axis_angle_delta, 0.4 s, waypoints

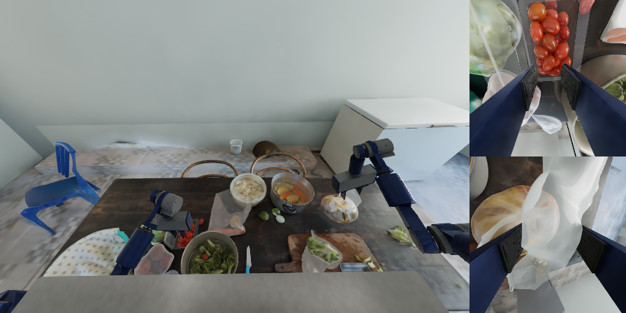R 554 -572 237, 6 -39 -92, 7 -92 39, 58. L 430 256 104, 0 -1 -100, -2 -100 1, 32. Base. Camera 115 -2 858, 76 -1 -65, -1 -100 0

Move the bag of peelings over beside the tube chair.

right position: 1.7 -2.3 -6.8; rotation: 0.08 0.02 -1.00 2.5; gripper: 4.8
left position: 0.1 0.1 -1.7; gripper: 3.0
base: 0.0 0.0 0.0
